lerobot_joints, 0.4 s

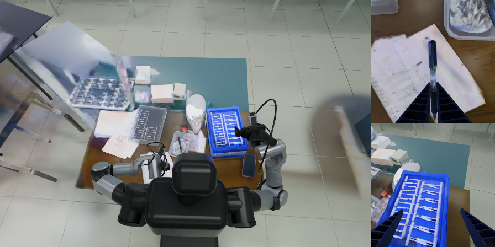R joints -19 -46 -29 -131 -59 91 -82, 442 -318 318, 79 22 -57, 26 -96 0, 103. L joints -37 60 -59 -138 34 87 18, 267 168 52, 32 -4 -95, -17 -99 -1, 13. Camera -108 -11 1381, 46 2 -89, 2 -100 -1
{"right_j1.pos": -18.9, "right_j2.pos": -45.8, "right_j3.pos": -28.8, "right_j4.pos": -131.4, "right_j5.pos": -59.4, "right_j6.pos": 91.5, "right_j7.pos": -82.3, "right_grip.pos": 100, "left_j1.pos": -36.6, "left_j2.pos": 59.8, "left_j3.pos": -58.8, "left_j4.pos": -138.3, "left_j5.pos": 34.1, "left_j6.pos": 86.5, "left_j7.pos": 17.8, "left_grip.pos": 12}

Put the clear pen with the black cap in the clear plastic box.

{"right_j1.pos": -18.9, "right_j2.pos": -45.8, "right_j3.pos": -28.8, "right_j4.pos": -131.4, "right_j5.pos": -59.4, "right_j6.pos": 91.5, "right_j7.pos": -82.3, "right_grip.pos": 100, "left_j1.pos": -52.0, "left_j2.pos": 47.2, "left_j3.pos": -52.1, "left_j4.pos": -125.8, "left_j5.pos": 45.1, "left_j6.pos": 98.0, "left_j7.pos": 13.2, "left_grip.pos": 0}
